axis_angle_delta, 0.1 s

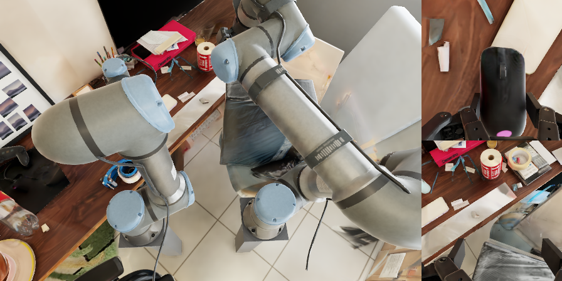R 459 -139 426, 46 10 -88, 22 -97 1, 88. L 432 270 66, 1 1 -100, -24 -97 -1, 56. Camera -191 -34 971, 49 -1 -87, -4 -100 -1

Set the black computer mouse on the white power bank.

right position: 0.0 0.0 0.0
left position: 5.3 -4.6 0.0; rotation: -0.03 0.02 -1.00 17.7; gripper: 1.7
